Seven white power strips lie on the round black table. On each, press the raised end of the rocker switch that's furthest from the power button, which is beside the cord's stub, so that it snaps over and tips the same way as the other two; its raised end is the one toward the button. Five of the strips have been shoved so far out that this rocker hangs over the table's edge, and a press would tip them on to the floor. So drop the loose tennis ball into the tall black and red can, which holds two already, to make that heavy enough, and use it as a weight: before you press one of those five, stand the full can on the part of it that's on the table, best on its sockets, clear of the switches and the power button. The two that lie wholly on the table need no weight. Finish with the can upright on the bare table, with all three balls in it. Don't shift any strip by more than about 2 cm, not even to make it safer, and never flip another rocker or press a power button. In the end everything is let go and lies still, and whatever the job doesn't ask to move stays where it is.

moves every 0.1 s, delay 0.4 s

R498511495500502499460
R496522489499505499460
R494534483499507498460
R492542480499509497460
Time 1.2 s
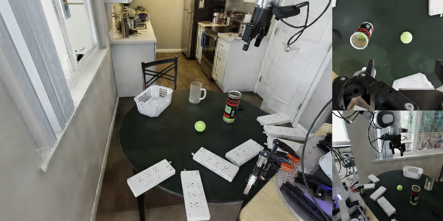C533 R589553454496599512421504439087e634446343

R492545478500510497460
R494534484500508497460
R494534484500508497460
R494534483501508498464
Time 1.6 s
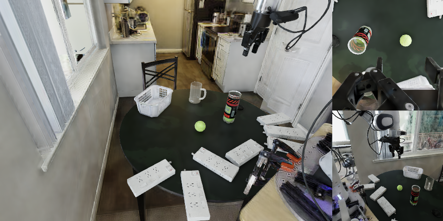C533 R588559451498599510418504443060e633446344

R493539481501509497474
R495533484501507498484
R494534483500508498493
R494536483500509498500
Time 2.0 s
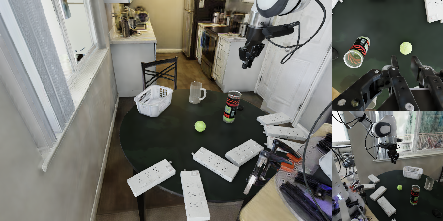C533 R586570445501600508414505449021e630447347

R493540480500510497500
R494533484500508497500
R493535483500508498500
R494536483500508498500
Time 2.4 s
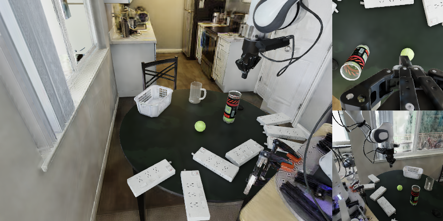C533 R584582440504600507410507457000e626448351

R494540480500509497500
R495533483500507498500
R494535482500508498500
R494537482500508498500
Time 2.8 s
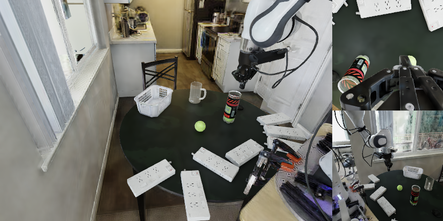C533 R583591435507600505407509463000e622449355

R494541480500509498500
R495534483500508498500
R496535482499508498500
R496537482499509498500
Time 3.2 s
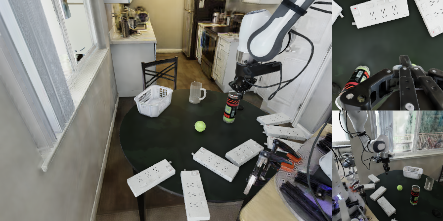C533 R581603429510599504405511471000e616452362

R496540481499509498500
R497534485499507499500
R497536485499508498500
R498538485499509498500
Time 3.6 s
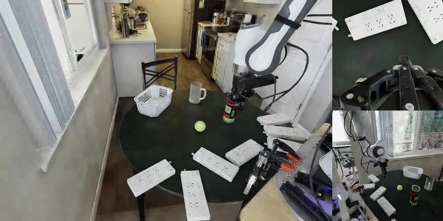C533 R580614423512599501403512479000e610456368

R496541484499510498500
R496534488499508498500
R496537487499508498500
R496539487499509498500
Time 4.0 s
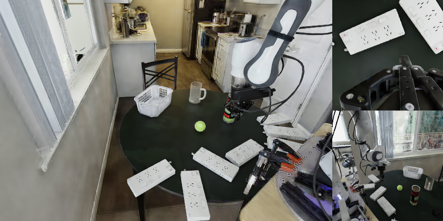C533 R579623417514599498402513485000e605460373

R496543484499511498500
R497536487499509498500
R496538486499509498500
R496539485499509499500
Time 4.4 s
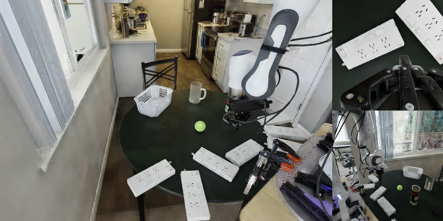C533 R578633411515599495401515492000e598466378

R494543482499511499500
R495536485499509499500
R495538486499509498500
R495537488499509498500
